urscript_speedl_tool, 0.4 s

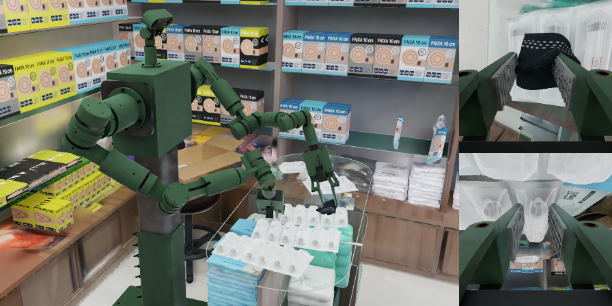R 163 830 1593, 13 71 70, -98 0 19, 26. L 382 788 1608, 30 93 -20, -93 33 17, 37. Base. Camera 858, 0 34 94, 100 0 0

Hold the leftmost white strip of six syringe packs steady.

speedl(in_tool([0.000, 0.000, 0.000, 0.00, 0.00, 0.00]), a=5) # right
rq_move(193) # right
speedl(in_tool([-0.004, -0.054, 0.017, 0.05, 0.03, 0.00]), a=5) # left
rq_move(163) # left
set_base([0.000, 0.000, 0.000])
